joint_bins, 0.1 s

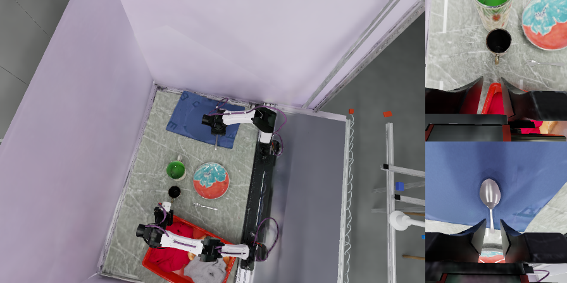R joints -2 99 63 -52 10 81, 297 -314 36, 3 -17 -98, -99 -11 -1, 34. L joints -1 137 131 -78 50 86, 479 187 123, 5 -77 -63, -100 -3 -5, 44. Camera 238 148 1460, 6 -27 -96, -98 -20 0

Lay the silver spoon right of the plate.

128 129 127 130 128 128 98 128 128 128 128 128 129 129
